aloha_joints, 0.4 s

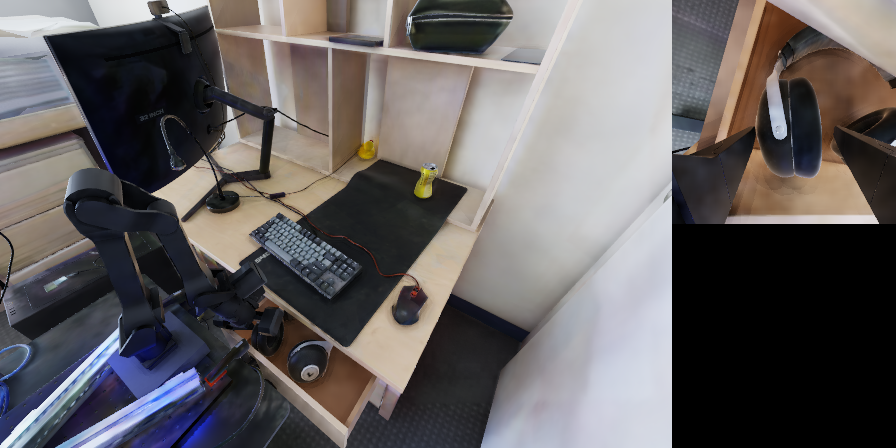R joints -24 101 11 21 4 -44, 191 -101 -65, 30 -22 -93, 27 -91 30, 72. Camera -6 -467 618, 63 42 -65, 56 -83 0
[-0.422, 1.762, 0.187, 0.372, 0.078, -0.759, 0.84]

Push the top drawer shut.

[-0.421, 1.647, 0.200, 0.235, 0.076, -0.768, 0.84]
